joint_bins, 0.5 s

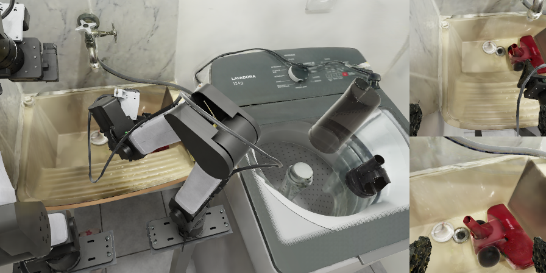R joints 36 80 27 15 39 32, 329 -40 289, 86 -16 -49, -22 -97 -7, 84. L joints 3 67 94 -81 5 5, 249 144 530, 58 -5 -81, -8 -100 0, 94. Camera -249 1 921, 57 -29 -77, -29 -95 14

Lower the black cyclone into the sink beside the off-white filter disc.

115 91 117 110 146 127 230 128 128 128 128 128 128 255
